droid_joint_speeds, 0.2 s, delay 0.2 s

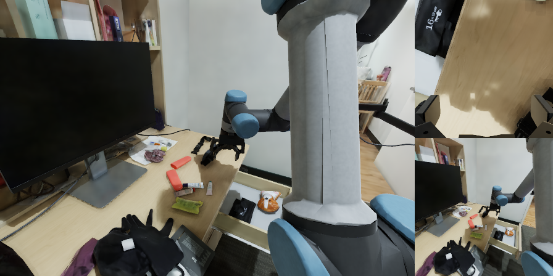R joints -237 -62 119 -155 -90 -169, 388 408 74, 12 7 -99, -38 93 2, 85. Camera -303 222 533, 82 33 -46, 40 -92 6

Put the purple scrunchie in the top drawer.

[0.36, 0.30, -0.56, 0.22, -0.02, -0.09, 0.00]
